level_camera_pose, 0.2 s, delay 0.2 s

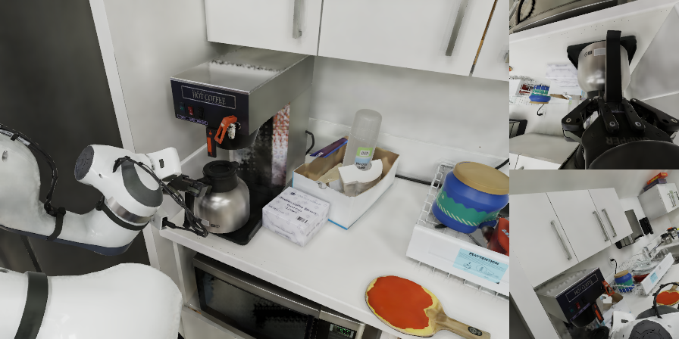R -139 542 758, 54 60 59, -75 1 66, 26. Camera 703, 0 54 84, 100 0 0
R465635439554560559425501566026

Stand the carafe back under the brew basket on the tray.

R466638441555558560426500568000
